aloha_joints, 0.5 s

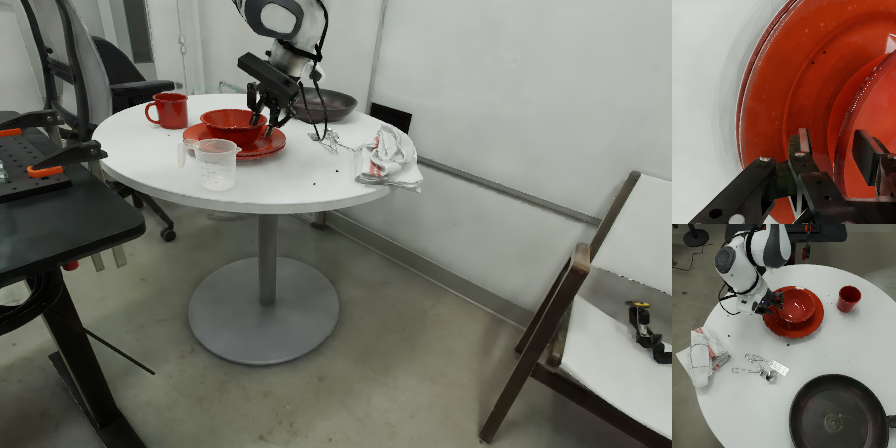R joints -30 47 19 -102 7 135 -40, 587 -69 67, -13 36 -93, -31 87 38, 36. Camera 19 -754 353, 69 50 -53, 64 -76 11
[-0.526, 0.813, 0.325, -1.787, 0.114, 2.352, -0.705, 0.41]

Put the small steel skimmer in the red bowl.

[-0.528, 0.807, 0.328, -1.790, 0.112, 2.350, -0.705, 0.40]
